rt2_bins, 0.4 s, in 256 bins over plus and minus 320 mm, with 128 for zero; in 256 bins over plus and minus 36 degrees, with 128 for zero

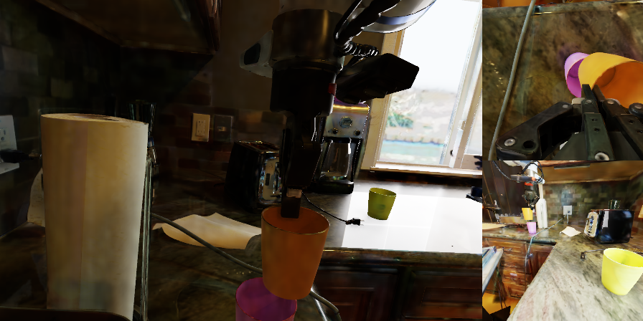R 329 326 193, -9 7 -99, -76 64 12, 4. Camera 129 574 314, 76 -62 -21, -62 -78 8

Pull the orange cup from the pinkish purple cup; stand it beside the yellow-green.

0 133 124 128 128 128 123 254
